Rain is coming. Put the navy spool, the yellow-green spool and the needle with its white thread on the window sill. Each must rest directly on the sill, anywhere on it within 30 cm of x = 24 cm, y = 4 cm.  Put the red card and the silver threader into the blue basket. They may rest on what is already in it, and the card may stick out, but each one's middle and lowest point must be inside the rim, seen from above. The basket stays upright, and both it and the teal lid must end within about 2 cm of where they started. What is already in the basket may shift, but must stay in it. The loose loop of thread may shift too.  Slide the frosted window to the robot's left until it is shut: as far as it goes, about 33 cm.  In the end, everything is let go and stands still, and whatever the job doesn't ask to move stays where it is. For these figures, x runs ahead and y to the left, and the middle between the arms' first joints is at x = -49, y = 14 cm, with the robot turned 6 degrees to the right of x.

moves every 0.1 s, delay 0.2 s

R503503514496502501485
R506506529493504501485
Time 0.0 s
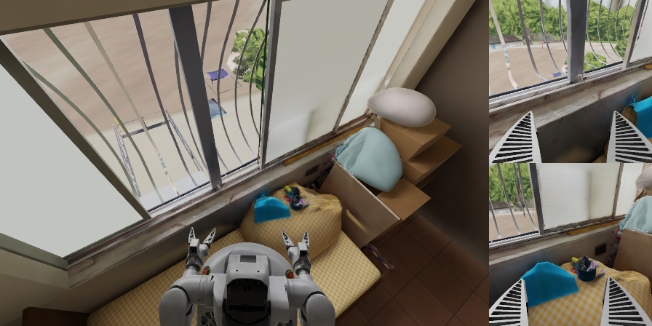C551 R568786361504536593600501496119e541736202 L438787364502538592600499498119e432731202

R507502538493505502493
R503498527496503501500
R503497528496503501485
R505502532493504502485
R505500540493505502493
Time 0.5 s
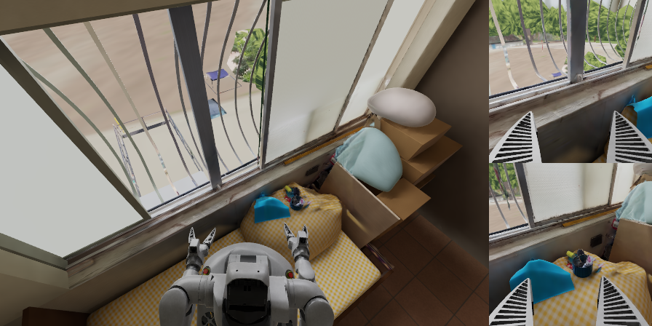C551 R571789371509547588599502489099e542757217 L438787364502538592600499498119e432731202

R503495529497503501500
R503496529500503501486
R503500518497502501486
R503502523497503501493e550519543
R502502516493502501500e576519553
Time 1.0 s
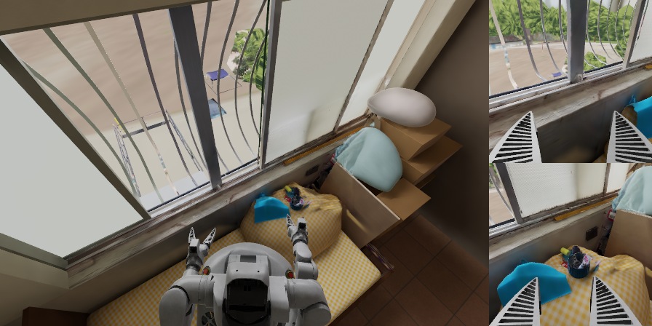C551 R574791384513554583598503482076e543776247 L438787364502538592600499498119e432731202

R513504525490504500500e574519571
R515502521490504500500e561514563
R521504530493505500485e544511567
R522501525495505499485e531506554
R518497517497503499493e519503536
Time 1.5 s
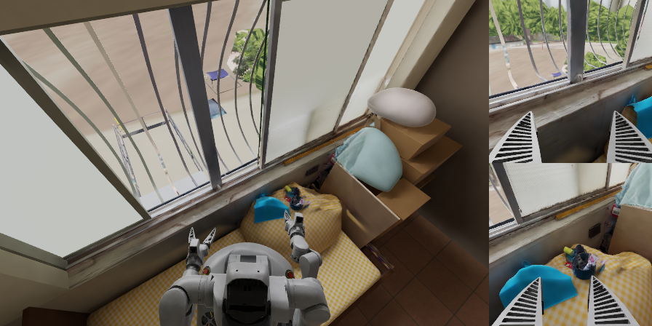C551 R571793390512557581598506481072e553781257 L438787364502538592600499498119e432731202

R510495509
R503498502
R502499500
R502499500
R502500500
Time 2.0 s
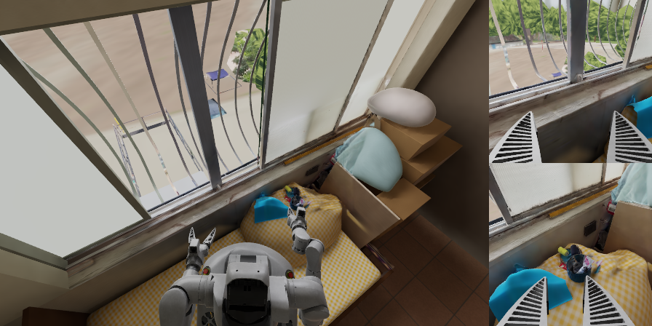C551 R576793396515561578597505477056e561782270 L438787364502538592600499498119e432731202

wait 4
R503508513499501500474
R506515525499501500474
R503516533499501501488
R502509521
R501508522e513498511
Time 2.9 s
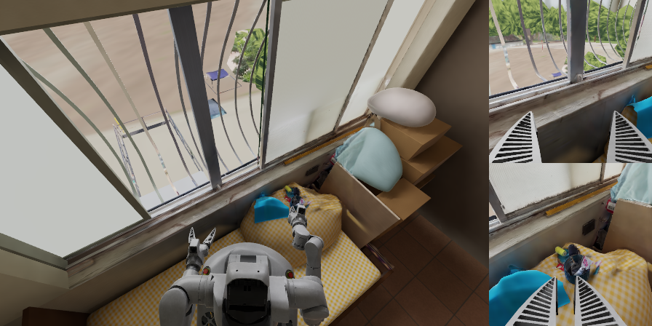C551 R579797401516562577597504476027e563782273 L438787364502538592600499498119e432731202

R502514527499500501500e515497514
R506517531
R506516533499501500500
R504516533
R502512528499501501500
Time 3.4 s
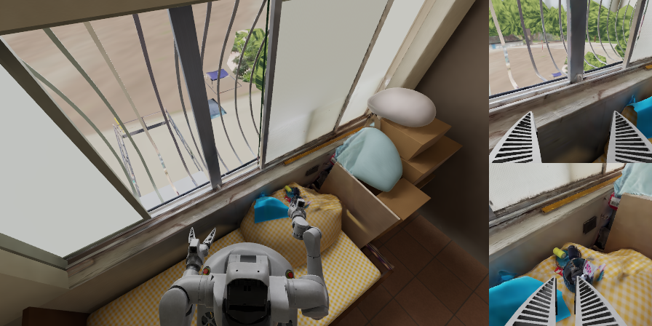C551 R582805414516564575597504475028e569781282 L438787364502538592600499498119e432731202

R502513527496503501500
R502516531493505501500
R500517531492505502500
R498514528491505502500
R497513523490505502500
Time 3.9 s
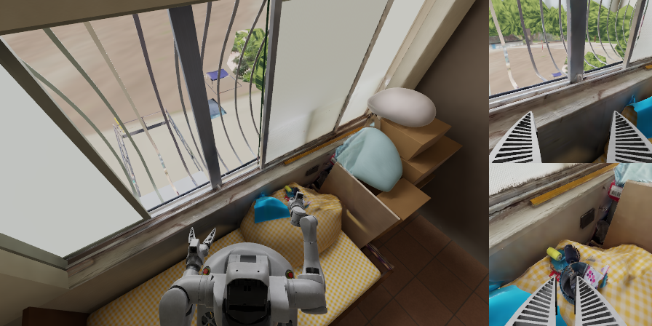C551 R585815428520571568595503469028e567778297 L438787364502538592600499498119e432731202

R493509520491504502500
R493504514495502502500
R496504510496502501500
R500508507496503501500e485488518
R496507507496502501500
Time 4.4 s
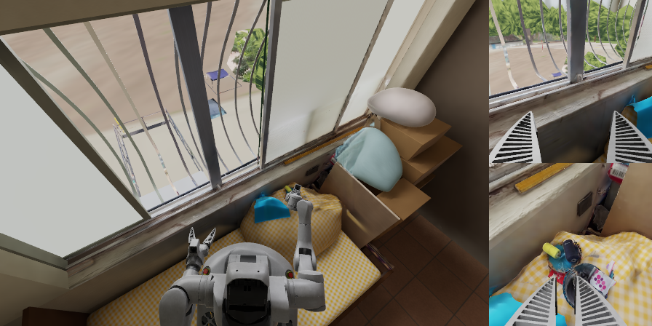C551 R585821436521580557593502462028e560771315 L438787364502538592600499498119e432731202

R495505506497501501500
R498504505497501501500
R500504504497502501500
R500504504497502500500e488490511
R498504504497501500500e487490511
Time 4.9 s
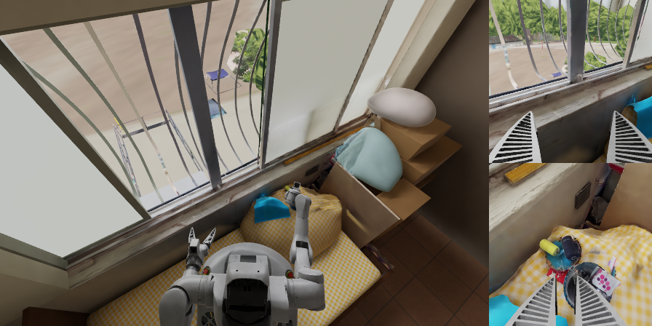C551 R585824438522584550591500459028e556766322 L438787364502538592600499498119e432731202

R493504504
R496501503
hold
hold
hold
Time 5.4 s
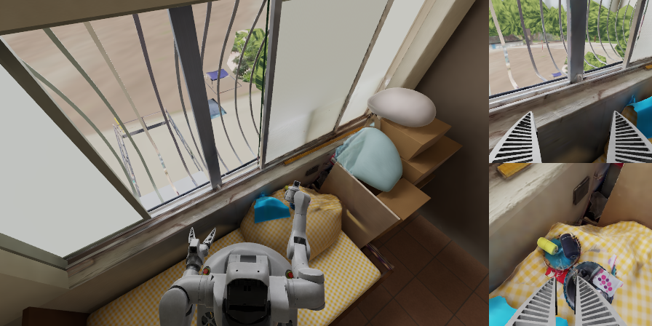C551 R585826439523586546590499457028e553762327 L438787364502538592600499498119e432731202

hold
R499509501
R498518501
R500516499
R501515497e496502498
R500515498e495501498
R496513497
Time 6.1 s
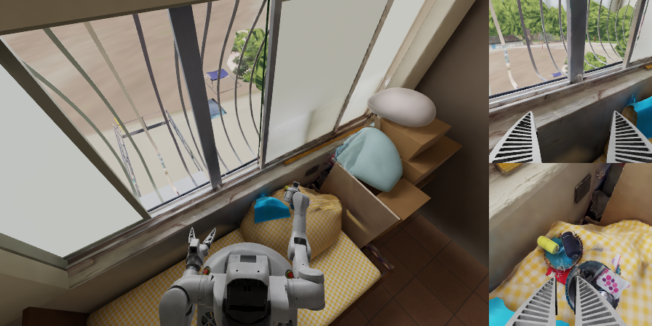C551 R585830440523585547590499457028e554763326 L438787364502538592600499498119e432731202

R499512498
R499511498
R500511497
R500508498
R500505498499501500495
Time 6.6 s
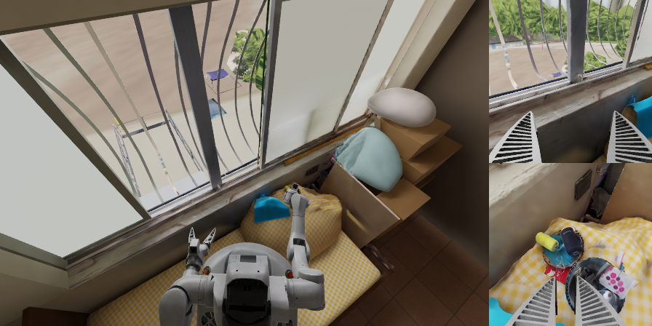C551 R584835440523585547590500457028e553764325 L438787364502538592600499498119e432731202

R500503498499501500495
R500501500500500500492
R502500501501500500492
R501500500500500500492
R500501499500500500493
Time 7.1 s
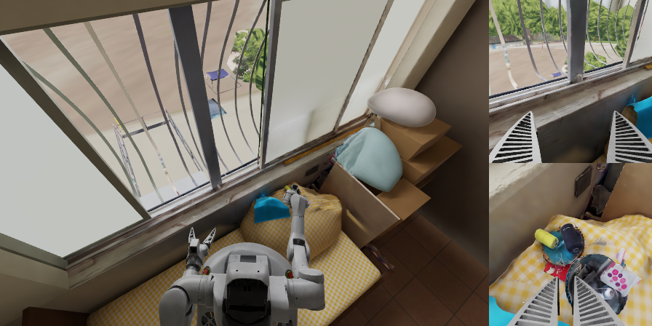C551 R584837440523586546590499457019e553764325 L438787364502538592600499498119e432731202

R500501499500500500494
R500501499500500500495
R500501499500500500495
R500501499500500500495
R500501499500500500495
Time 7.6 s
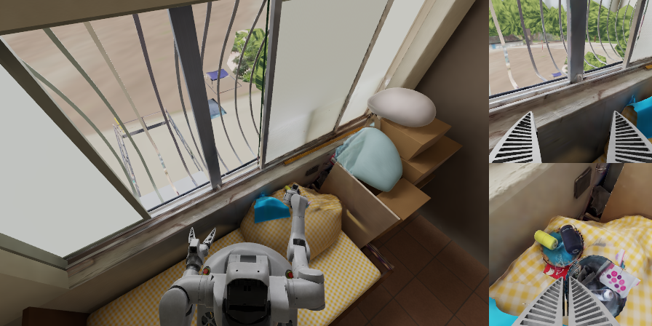C551 R584837440523586546590499457005e553764325 L438787364502538592600499498119e432731202

R500501500500500500495
R500501497500500500506
R500500495
R500500495
R500501494
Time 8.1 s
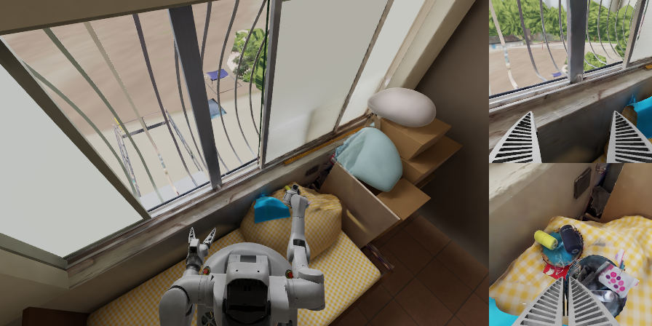C551 R585836440523585547590500457005e553765324 L438787364502538592600499498119e432731202

R501501493e493501498
R501501494e493500499
R497502496499500501519
R498502497499500501519
R499501498499500500512
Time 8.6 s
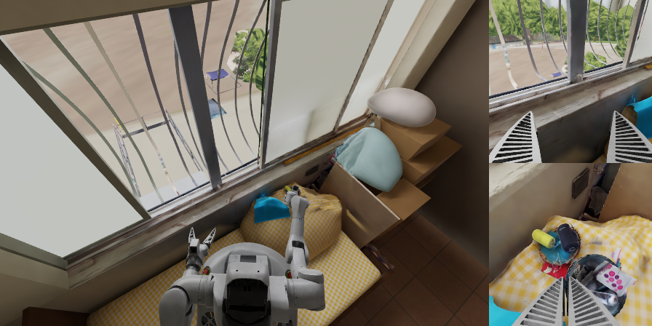C551 R585836438523585547590499456005e551765323 L438787364502538592600499498119e432731202

hold
hold
hold
hold
hold
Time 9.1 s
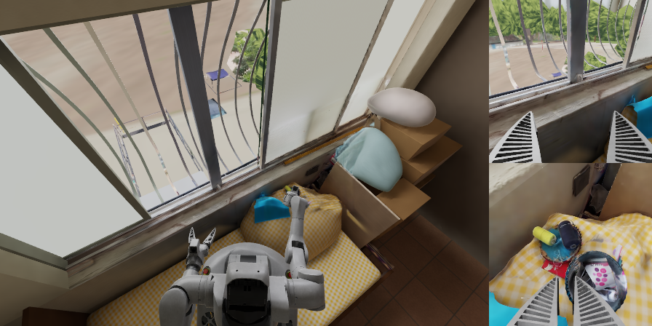C551 R584837437523586546590499457022e551765323 L438787364502538592600499498119e432731202

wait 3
R501483502
R502466503
R504466518503494500515
R508477529504488500515
R512489519502492499508
R517496520502493499520
R512501528504488499519
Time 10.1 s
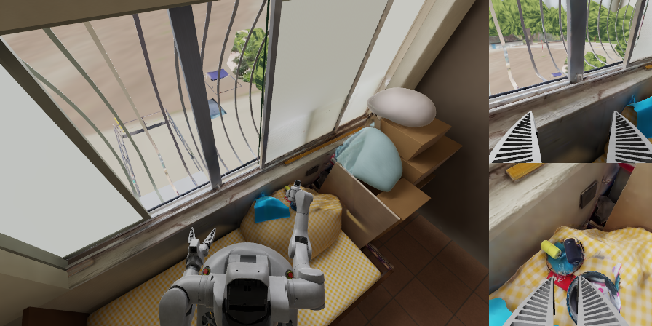C551 R588826443519585550593500464036e556761328 L438787364502538592600499498119e432731202

R521499527504491498511
R524503524503494498509
R517507524503495499507
R516507521502496499500
R510502513e513491505
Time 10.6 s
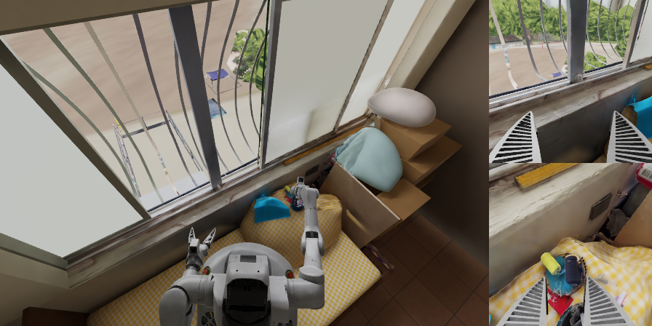C551 R592828453512583555598500479058e570758330 L438787364502538592600499498119e432731202

R507503510e509494503
R507507509
R503508509502499500500
R502506508
R503505506
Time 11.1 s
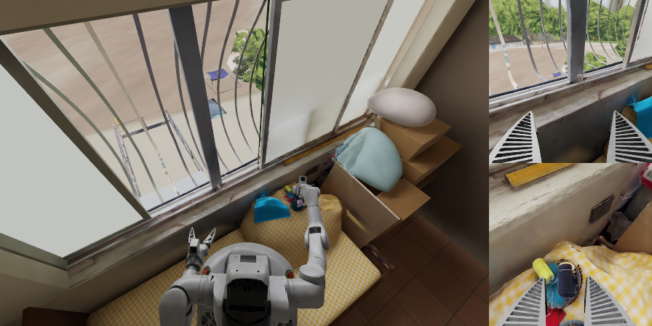C551 R597833459511582556598500482061e574753333 L438787364502538592600499498119e432731202

R501504505
R500503506
R499504505
R499503506
R499503505
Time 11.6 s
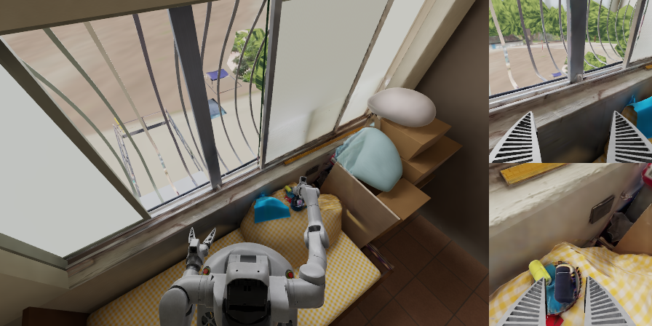C551 R599836460511582557598500482061e574752334 L438787364502538592600499498119e432731202

R499500504
R498499503
R498499502
R498500502
R498500502
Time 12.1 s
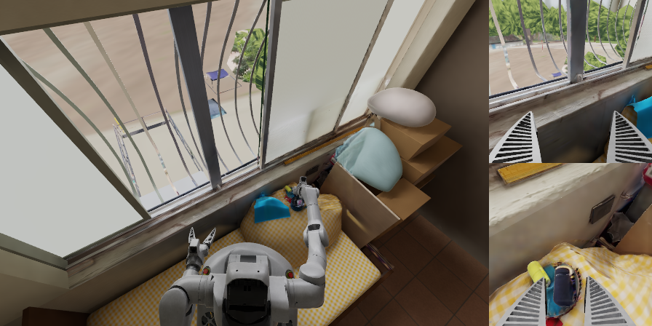C551 R599837461510582557598500482061e574751336 L438787364502538592600499498119e432731202

hold
hold
hold
R499510500500499500500
R499521501
R500523501
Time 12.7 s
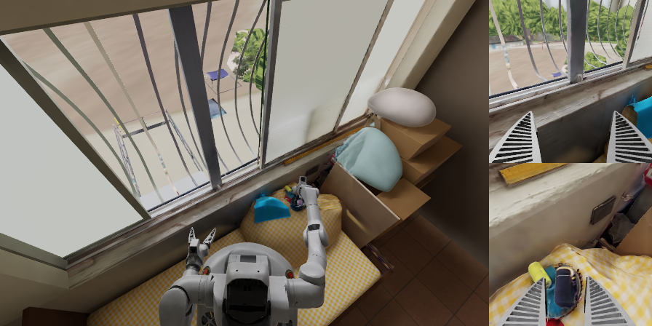C551 R599837462510581557599500483061e573751336 L438787364502538592600499498119e432731202

R499519502
R499514502
R499511502
R499504502500500500495
R499500502500500500495
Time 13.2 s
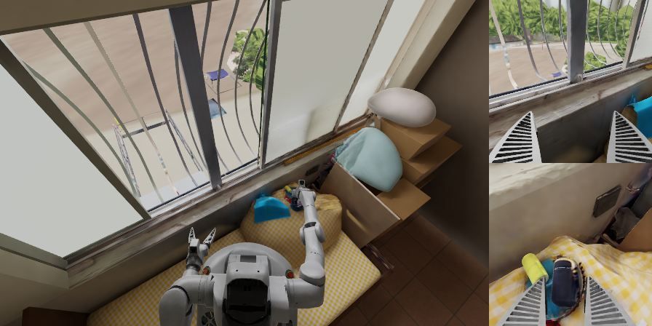C551 R599847462510581557599499484061e569749338 L438787364502538592600499498119e432731202

R499498502500500500492
R500499501500500500492
R500499501500500500492
R500500500500500500492
R500500500500500500492
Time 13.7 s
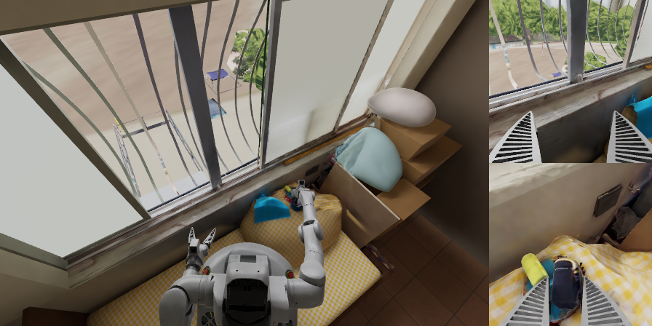C551 R598848462510582557599499484049e568747340 L438787364502538592600499498119e432731202

R500500499500500500492
R501501499500500500495
R501503497500500501495
R500493498500500501506
R499481501
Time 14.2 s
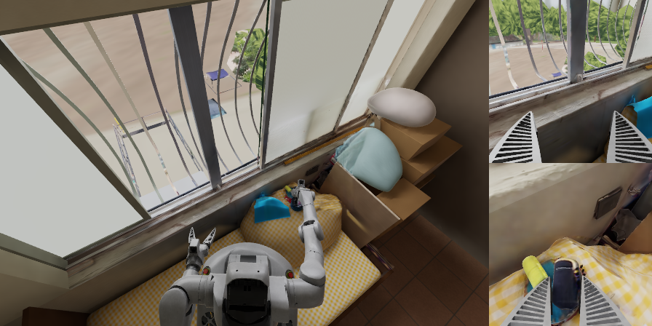C551 R598847463510581558599499484044e568747339 L438787364502538592600499498119e432731202

R501477501
R501477501
R501486500
R501495499
R501501498
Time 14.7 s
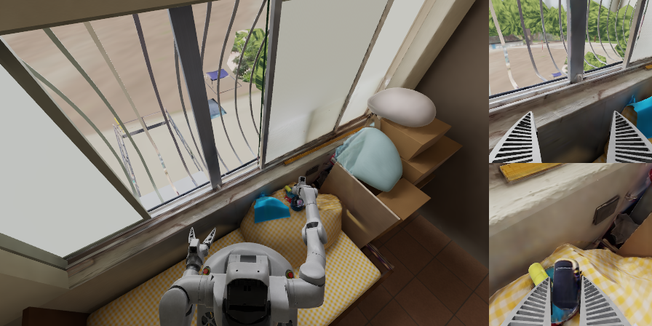C551 R598838464509581558599500484044e572749337 L438787364502538592600499498119e432731202

hold
hold
R488479499500497500500
R475457498500494500500
R469448498501492500500
R469451497501491500500
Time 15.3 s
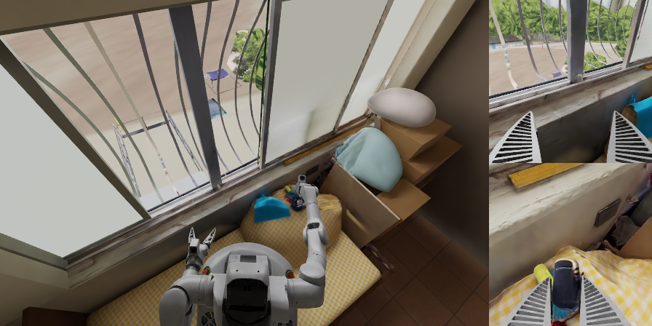C551 R595832464508581558599500487044e573750337 L438787364502538592600499498119e432731202

R466459497501491500500
R463464497501492500500
R461473499502492500500
R461482500502491500500
R463489499501491500500
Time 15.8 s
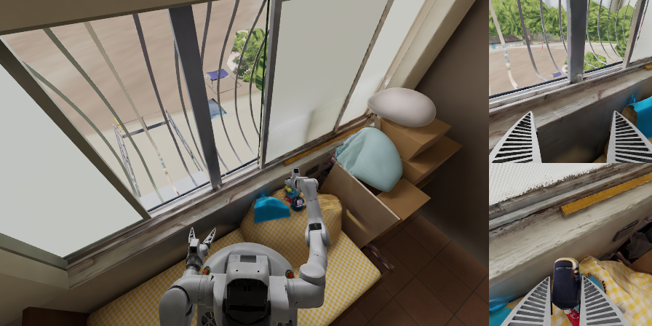C551 R578812463499580560600501501044e575750336 L438787364502538592600499498119e432731202

R462494498501492500500e503498501
R461495499501492500500e502499500
R468494502502493499500
R475493503502495500500
R472495503502495500500
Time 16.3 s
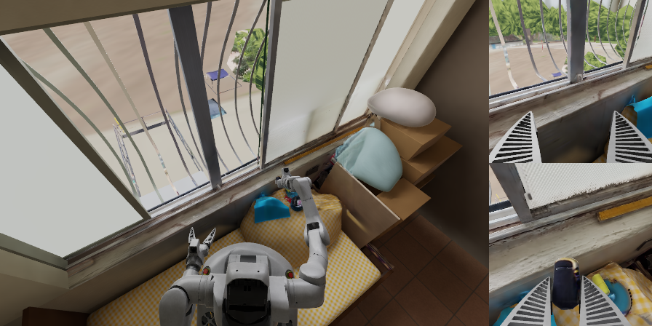C551 R559810461490580559599501515044e575750336 L438787364502538592600499498119e432731202

R466497502502494500500
R459497501503492500500e500498502
R471496502502494500500e504496502
R478493505503496500500
R470494504503494500500
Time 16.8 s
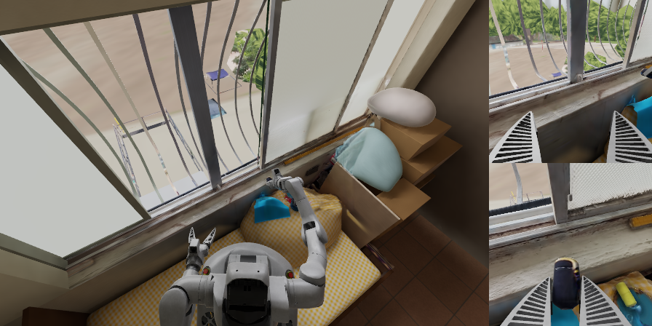C551 R543810461484579559597501526044e572751336 L438787364502538592600499498119e432731202

R459498500502492500500
R471496502502495500500
R473498503502496501500
R471502502501495500500e496495504
R471503501501495500500e496495505
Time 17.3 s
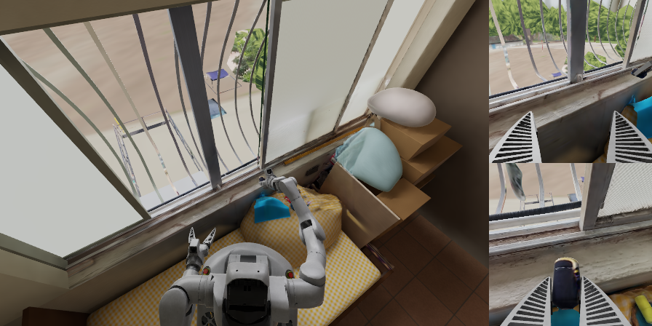C551 R531810461479578559594500534044e570750337 L438787364502538592600499498119e432731202

R484496505502497500500
R487501503
R489506503
R489508502
R491507501
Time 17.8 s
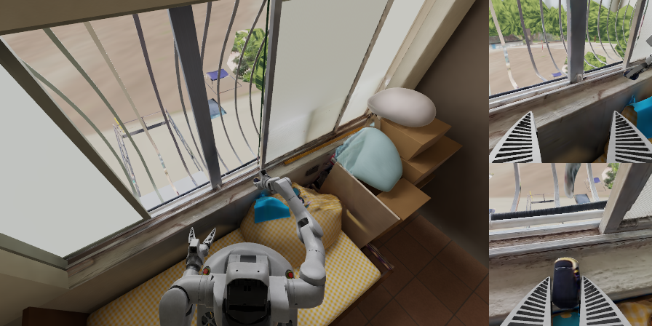C551 R521813461475578558592500539044e568749338 L438787364502538592600499498119e432731202

R492506500
R493506500
R495505500
R496505500
R497506500
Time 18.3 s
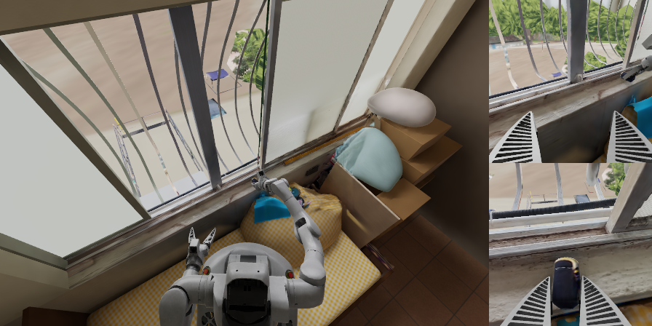C551 R517816462475577558592500539044e566750338 L438787364502538592600499498119e432731202

R497507500
R498506500e504500499
R498503500501500500522e504500500
R501497504501501500522
R499496503501500500514
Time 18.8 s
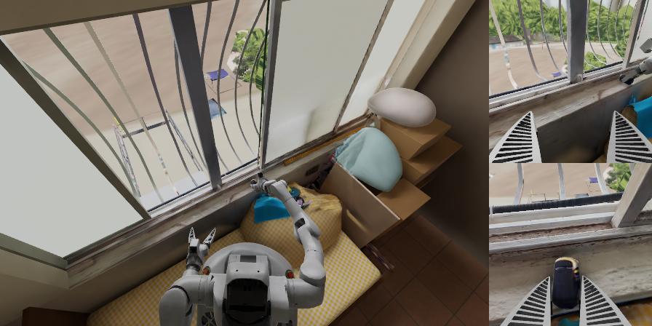C551 R516819461475578558592500540044e566750338 L438787364502538592600499498119e432731202

R498497502
R498497502
R499498501
hold
hold
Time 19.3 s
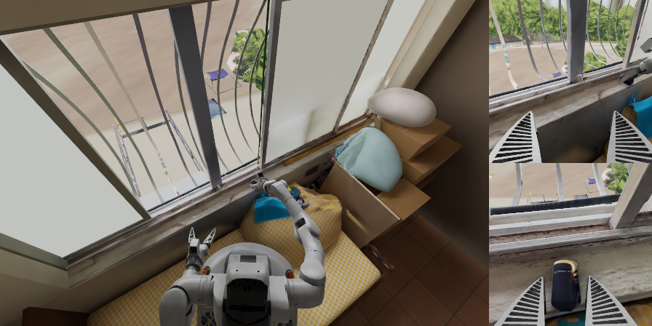C551 R516819462475577559592500539064e566750338 L438787364502538592600499498119e432731202

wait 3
R504483499
R509466497
R524471501501502498500
R535488503502504495500
R537497503502505495500
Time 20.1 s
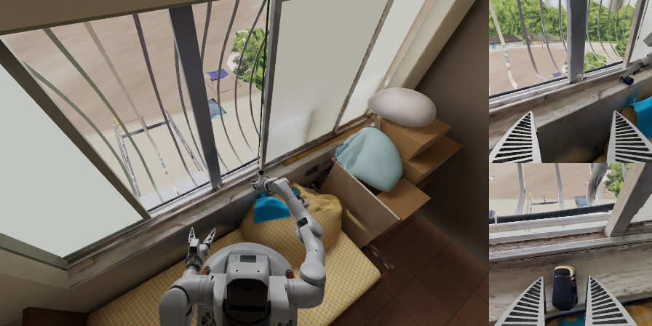C551 R518811461476577559592499539064e569749338 L438787364502538592600499498119e432731202

R536502501501504496495
R538504501501504496495
R541504502502505495500
R530505501501504496500
R529508501501504497500e514499496
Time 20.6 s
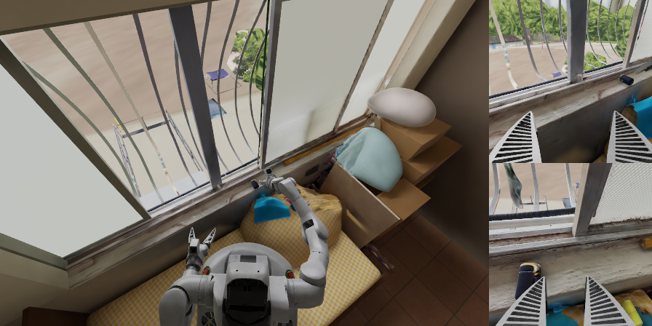C551 R534807463485576564594491533060e574749337 L438787364502538592600499498119e432731202

R534509503502504496500e516500495
R541507506503505495500
R527505504501503497500
R525512501500502497500
R530516502501503497500
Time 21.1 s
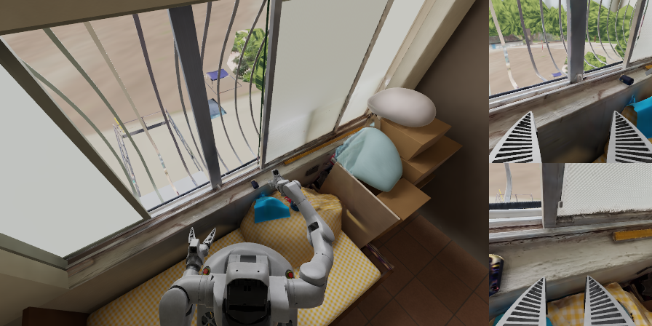C551 R550810465495574567595483526060e581750334 L438787364502538592600499498119e432731202

R535518503502504497500
R523516499500502498500
R522518499500502498500
R527521501501502497500
R532526500501503497500
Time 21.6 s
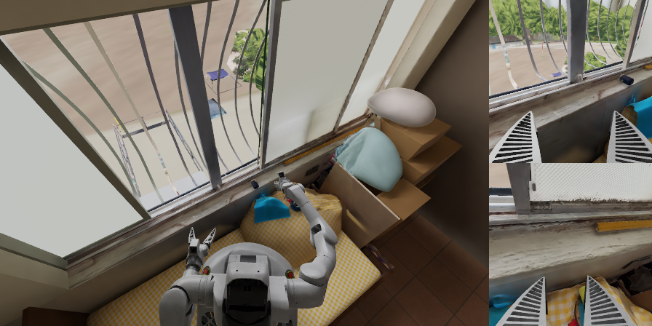C551 R564815466502572569595478521060e584751331 L438787364502538592600499498119e432731202

R523520499
R521522499500502498500
R524525500501503497500
R524526500501503497500
R514519499
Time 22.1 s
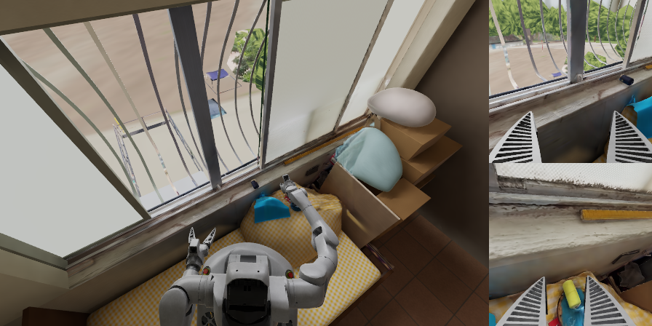C551 R577824467508571570595473516060e586753328 L438787364502538592600499498119e432731202

R506518499
R503519500
R501519499
R501515499
R500513499
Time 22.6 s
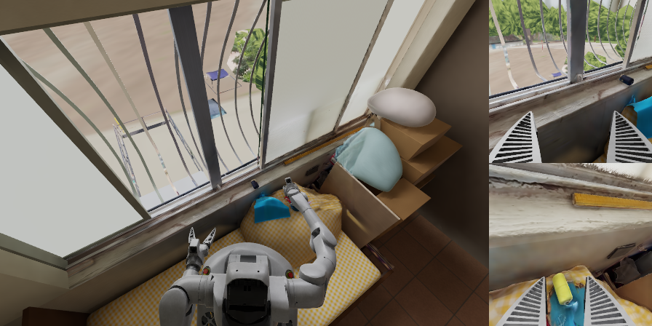C551 R583833468511570571595471514060e584755327 L438787364502538592600499498119e432731202

R500512499
R500510499
R500509500
R500508500
R500507500
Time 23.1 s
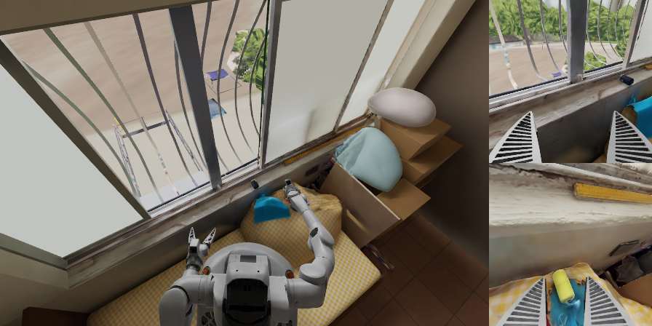C551 R583837468511570571595471514060e582756327 L438787364502538592600499498119e432731202

R500504501
R499502501
hold
hold
hold
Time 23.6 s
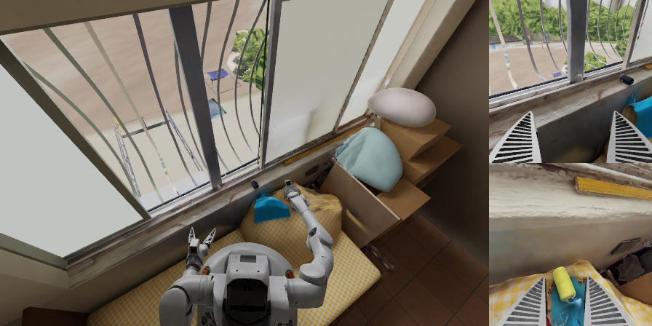C551 R584840468511570570595471514060e581756328 L438787364502538592600499498119e432731202

hold
R502510502
R505520503
R505523504
R503519505
R501514505
R501510504
